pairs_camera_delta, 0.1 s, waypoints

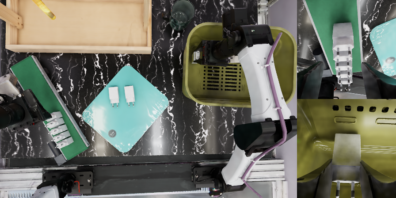R 195 -167 676, -14 -3 99, -3 100 3, 36. L -361 63 571, -5 -10 99, 92 -40 0, 56. Camera 741, 4 -1 -100

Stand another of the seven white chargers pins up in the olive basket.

R: position x=+6 y=-20 z=-1 rotation rx=+3.5 ry=+0.3 rz=+1.1 grip=-11 | L: position x=-1 y=+1 z=+0 rotation rx=+0.4 ry=-0.4 rz=-0.1
